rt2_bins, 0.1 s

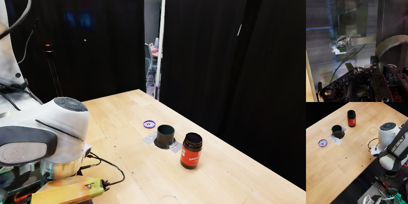R 213 27 1, -31 0 -95, -95 -1 31, 4. Camera 307 -316 487, 49 74 -46, 84 -54 4

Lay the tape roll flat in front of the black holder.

0 131 128 136 128 127 128 254
